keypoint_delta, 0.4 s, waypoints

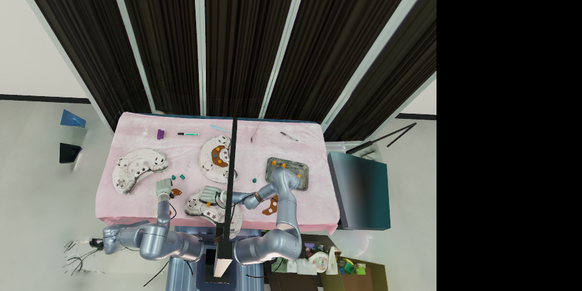R -19 1315 410, -11 92 -37, -96 0 27, 17, tips -18 97 114, -36 116 137, -40 79 98, -50 82 79, -68 78 74. L -223 1323 485, 33 94 9, -26 -1 97, 59, tips -9 82 127, 6 134 142, 15 78 86, 28 81 72, 46 79 68. Camera 1382, 2 86 51, 100 -3 0

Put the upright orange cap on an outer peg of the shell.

R500508501494500502509500498t500500500i500500500 L500500500502500496499500505m500500500r500500500
